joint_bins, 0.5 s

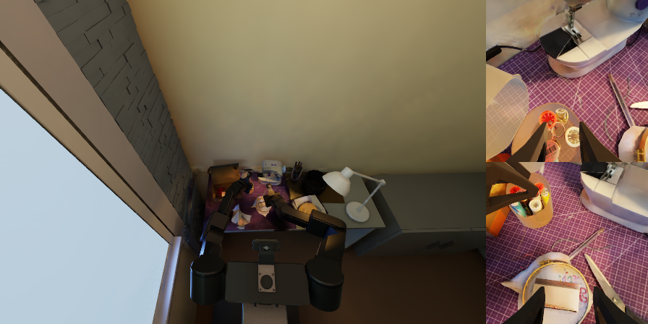R joints -51 28 76 -100 -55 -44 47, 509 -59 116, 64 27 -72, 40 -92 1, 40. L joints 39 -8 -24 63 24 -22 -49, 617 50 89, 58 -49 -65, -64 -77 0, 27. Camera -95 61 1216, 63 3 -78, 3 -100 -2

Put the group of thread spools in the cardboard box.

128 128 128 128 128 127 129 102 134 135 123 107 120 129 143 41
